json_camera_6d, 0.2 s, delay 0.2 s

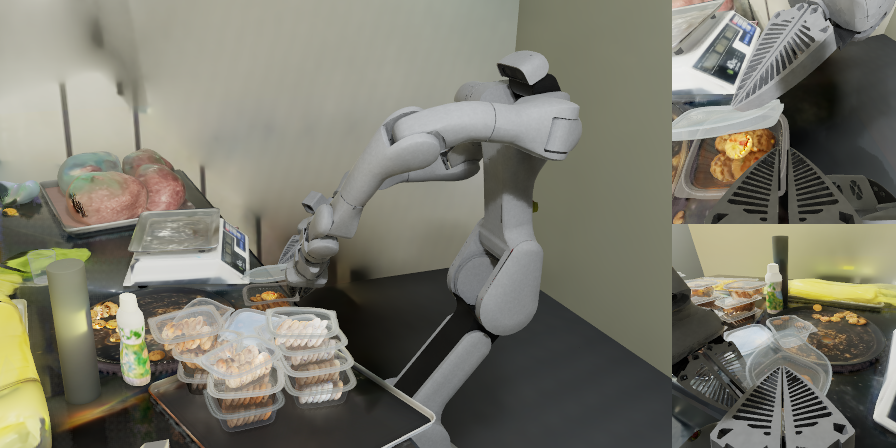R -140 108 1878, -60 66 -46, -74 -23 63, 0. L -102 182 1865, -22 47 85, 98 7 21, 9. Base. Camera 859, 0 -94 -34
{"right": {"position": [-0.140, 0.108, 1.878], "rotation": [-0.307, -0.719, -0.623, -0.741, -0.231, 0.631], "gripper": 0.000}, "left": {"position": [-0.102, 0.182, 1.865], "rotation": [-0.036, -0.878, 0.478, 0.976, 0.073, 0.207], "gripper": 0.009}, "base": [0.000, 0.000, 0.000]}

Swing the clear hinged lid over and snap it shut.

{"right": {"position": [-0.140, 0.108, 1.878], "rotation": [-0.307, -0.719, -0.623, -0.741, -0.231, 0.631], "gripper": 0.000}, "left": {"position": [-0.102, 0.182, 1.865], "rotation": [-0.036, -0.878, 0.477, 0.976, 0.073, 0.207], "gripper": 0.030}, "base": [0.000, 0.000, 0.000]}
